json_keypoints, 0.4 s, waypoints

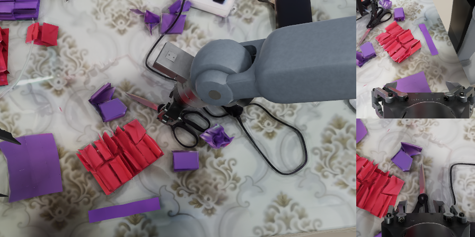R 435 10 62, 19 30 -94, 84 -54 0, 53. L 315 309 126, -11 -49 -86, -98 22 0, 99. Camera 107 19 925, 33 -4 -94, -11 -99 0
{"right": {"points": [412.6, -25.6, 174.5, 404.1, 29.9, 62.2, 465.9, -9.8, 62.0]}, "left": {"points": [329.0, 368.0, 230.1, 257.2, 322.4, 126.5, 373.7, 296.2, 126.2]}}

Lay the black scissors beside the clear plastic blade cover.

{"right": {"points": [403.1, -39.1, 170.7, 401.3, 16.0, 57.9, 457.5, -31.5, 57.8]}, "left": {"points": [328.9, 368.1, 230.1, 256.9, 322.5, 126.5, 373.9, 296.1, 126.3]}}
